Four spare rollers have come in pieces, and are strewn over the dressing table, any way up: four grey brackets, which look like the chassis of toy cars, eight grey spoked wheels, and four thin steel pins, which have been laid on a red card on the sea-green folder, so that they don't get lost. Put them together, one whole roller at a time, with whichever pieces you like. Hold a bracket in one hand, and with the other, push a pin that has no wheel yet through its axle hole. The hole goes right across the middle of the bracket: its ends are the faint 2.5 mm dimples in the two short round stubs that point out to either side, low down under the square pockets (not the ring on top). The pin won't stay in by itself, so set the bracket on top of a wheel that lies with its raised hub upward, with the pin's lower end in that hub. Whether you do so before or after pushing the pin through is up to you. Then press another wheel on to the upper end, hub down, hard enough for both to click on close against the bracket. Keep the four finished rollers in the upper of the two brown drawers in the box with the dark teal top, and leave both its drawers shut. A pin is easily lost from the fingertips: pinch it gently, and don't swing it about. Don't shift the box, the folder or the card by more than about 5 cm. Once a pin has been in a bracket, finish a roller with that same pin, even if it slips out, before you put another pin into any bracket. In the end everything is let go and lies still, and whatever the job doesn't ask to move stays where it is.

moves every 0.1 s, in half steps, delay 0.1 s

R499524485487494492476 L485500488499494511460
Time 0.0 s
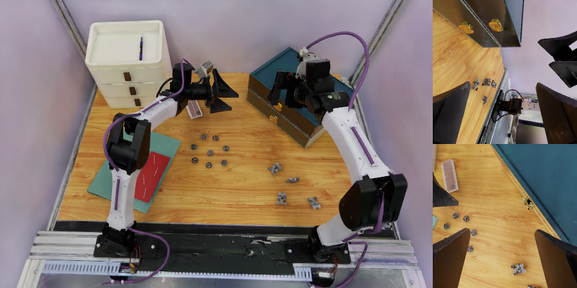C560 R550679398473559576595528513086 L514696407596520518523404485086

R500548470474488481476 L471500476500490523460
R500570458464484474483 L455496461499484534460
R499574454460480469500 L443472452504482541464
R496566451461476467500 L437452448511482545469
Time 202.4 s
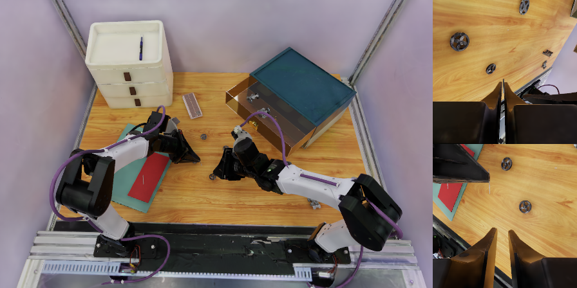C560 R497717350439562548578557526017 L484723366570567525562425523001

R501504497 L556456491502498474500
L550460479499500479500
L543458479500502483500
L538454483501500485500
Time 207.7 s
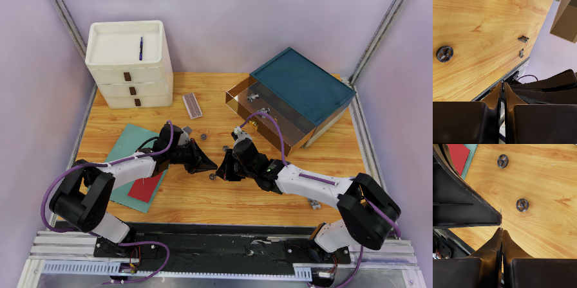C560 R498718350440564548579556525000 L497717355580555525550417525001

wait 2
L499500498498500501514
L499500498498500501512
L499500498498500501510
R501506497
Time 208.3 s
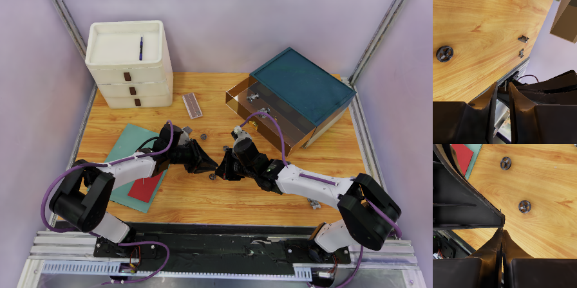C560 R497717350438561549577557526000 L497717355580555525550417525013

R505512496
R505512496
R505512496 L489496510
R505512496 L481494517
R506512498 L479492520
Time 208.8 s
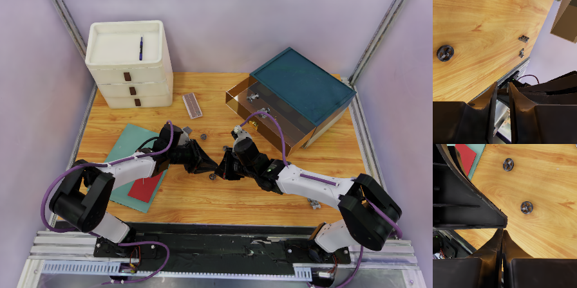C560 R496717350437561548577558527000 L497717354580556524550418526013

R506512498 L476490523500508500507
R506512498 L477490520499512498507
R506512498 L482492517499514498505
R503510497506486500500 L489502504490524495500
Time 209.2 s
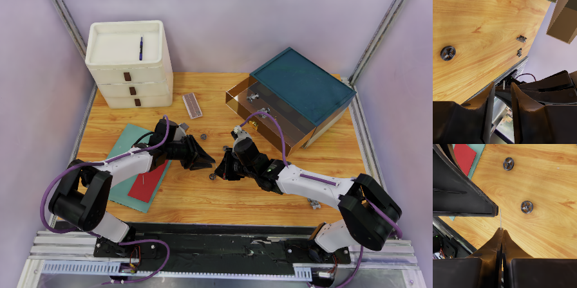C560 R497717350438561548577558526000 L493714358580555523549417526019

R501508497516474503500 L492510494482536496500
R500504500526462508500 L493508492478542493500
R492492501532454514500 L491504486477546489500
R484480501537448517500 L490504476477546489500
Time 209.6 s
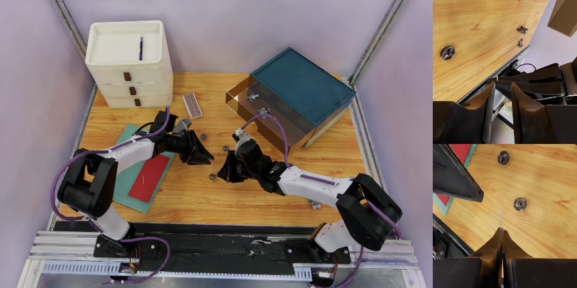C560 R499721349433560544574557536000 L493714359584554506552418525019

R477474502541446520500 L490502472475544488500
R477476502541444520500 L490502472477540489500
R478480499541444520500 L488502472477536489500
R482482496538446519500 L487500475477534489500
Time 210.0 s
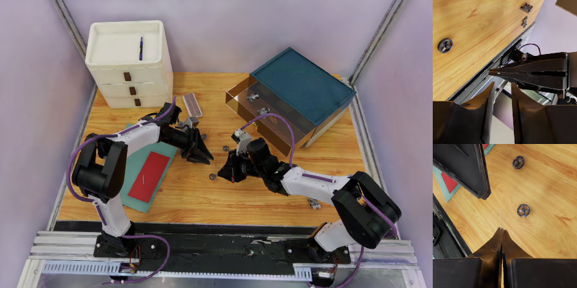C560 R499720350420549536560555558000 L493714358585551486553418522019

R481480494536450517500 L486500477477532489500
R482478491535454515500 L486498479477530489500
R485480493533456516500 L486498477476528487500
R487484492532458514500 L486496477476526487500
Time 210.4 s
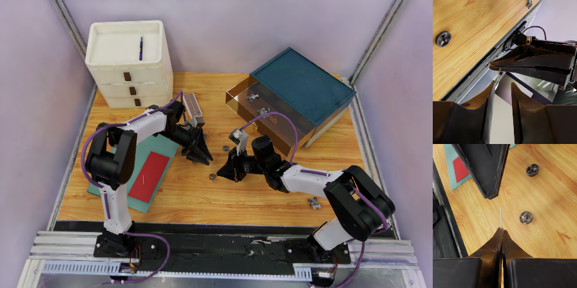C560 R498719350412540526544550574000 L493714357582548470555418519019

R489488493531458515500 L486494479476524487500
R489488493523468511500 L487494481480518490500
R490486495518476509500 L490492482482510491500
R490484495515484507500 L491492486485504494500
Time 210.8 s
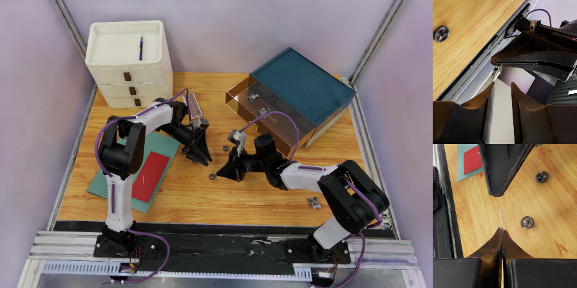C560 R497719349408535517532546583000 L492714355580544459554418518019

R491484499513488506500 L495494491487500494500
R492486501510490505500 L497496497490500495500
R492488501508492506500 L497498499490498495500
R492488503508494504500 L498500501492498494500
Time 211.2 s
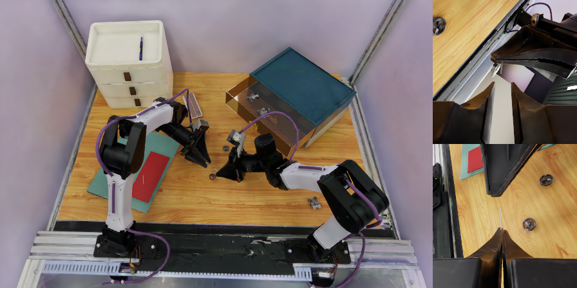C560 R497718348407533515529544585000 L491713354580542457554418519019

R495490504506496504500 L498502501492498496500
R496492506
R498494505
R498496505
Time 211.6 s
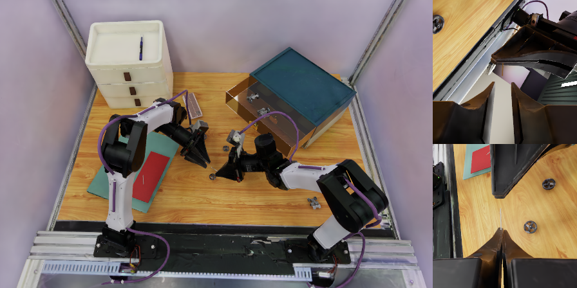C560 R497718348406531513526542587000 L491713354581539456552418523019

R498494505
R498494505
R499496503
hold
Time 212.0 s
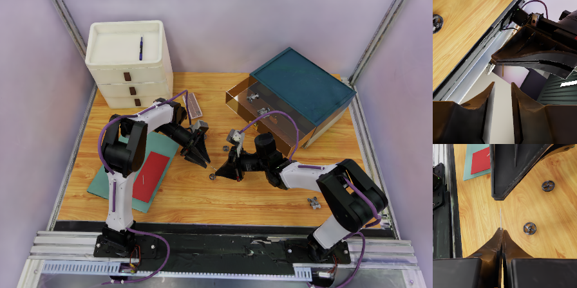C560 R496717349406530513526542587000 L491713354581539456552418523019

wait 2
L506504498503496501500
L511506494504494501500
L516508490504494501500
L519502487
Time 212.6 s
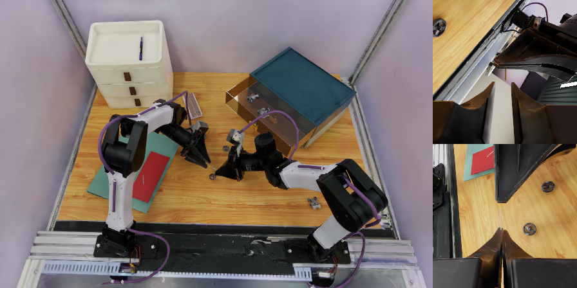C560 R496717349406530513526542587000 L491716354581539457552418525019

L520490491508498497500
L523488488508500497500
L525488485505500496500
L522490484
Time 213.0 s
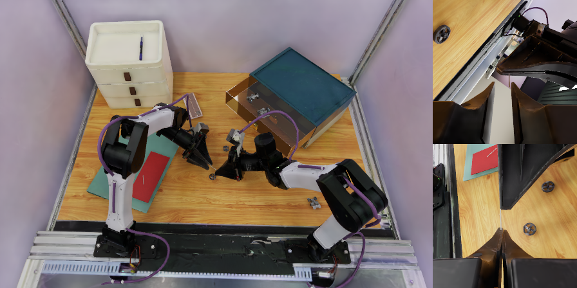C560 R496717349406530513526542587000 L493717354582540459552418524019

L518488485
L513484489
L509482490
L507482489
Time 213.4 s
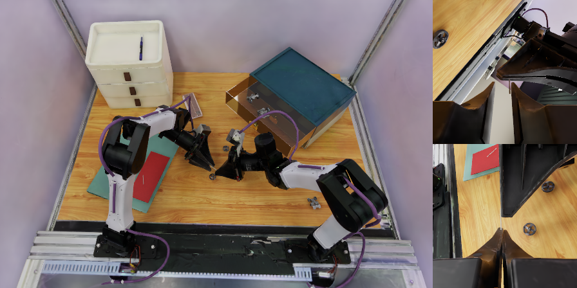C560 R496717349406530513526542587000 L495718353582540459552418525019

L507482489
L506482487
L507482489
L504488494
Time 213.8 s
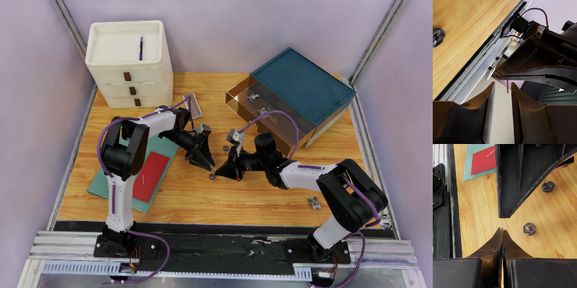C560 R496717349406530513526542587000 L495716352582540459551417523019

L501496497
L500504500
L500506500
L500506500
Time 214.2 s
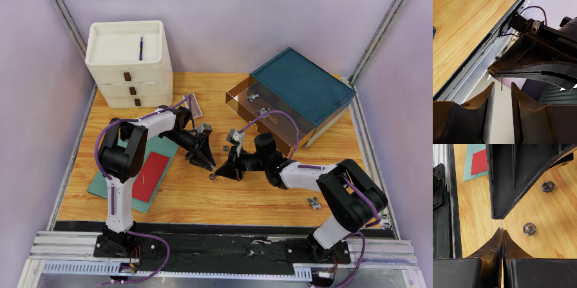C560 R496717349406531514526542587000 L495715352582539459551417523019

L498506501
L498504501
L500504500
hold
L500504500
L500504500
L500504500499500503494
L500504500499500503494
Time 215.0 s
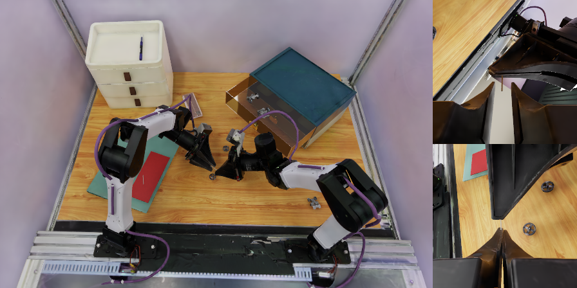C560 R496717349406531514526542587000 L495715352582539460551417523018

L500504500499500503490
L500504500501500502492
L500504500500500500494
L498504501500500500496
